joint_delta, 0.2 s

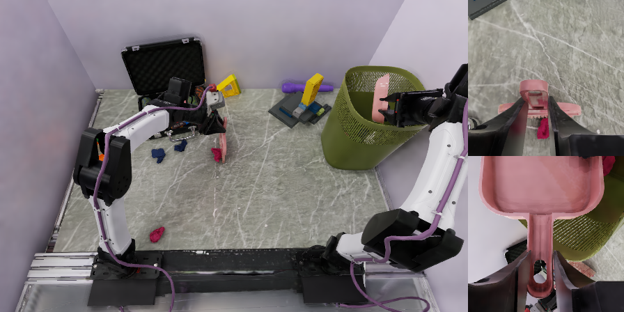R joints -32 80 96 -59 -20 65, 340 -417 351, 76 -8 -64, -65 -7 -76, 26. L joints -20 114 87 -17 53 38, 419 19 155, 12 -90 -41, -99 -13 0, 22. Camera -124 7 858, 52 -3 -86, -2 -100 2

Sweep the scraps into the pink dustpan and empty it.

R484461440565482804474 L546471472429539580478
